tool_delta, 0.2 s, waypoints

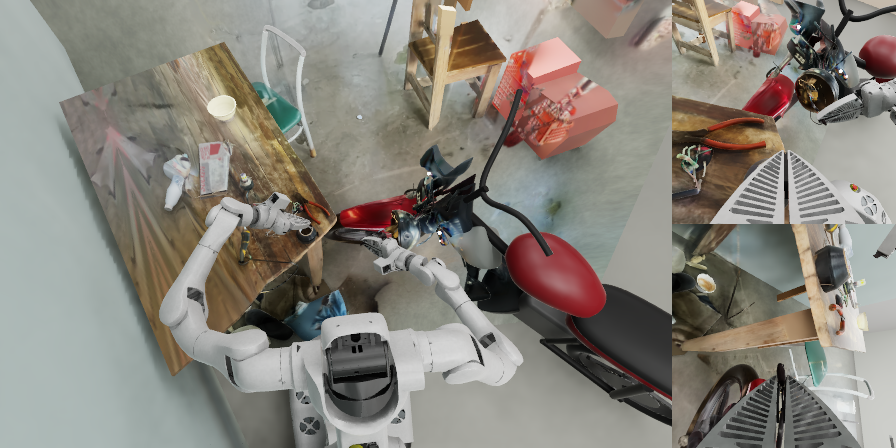R 85 1386 682, -62 51 60, -20 -84 50, 6. L -138 1250 690, 64 72 27, 57 -21 -80, 1. Camera 1358, -2 88 48, 100 2 0

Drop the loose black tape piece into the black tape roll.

R500500500500500500494 L480486503500500500499
